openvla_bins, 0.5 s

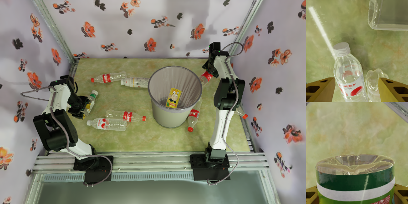R 373 -194 1072, 25 13 96, 71 65 -27, 58. L -370 54 923, 11 49 86, 24 -86 46, 50. Camera 942, 0 -51 -86

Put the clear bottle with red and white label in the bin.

128 128 128 128 128 128 142 118 140 131 120 121 115 134
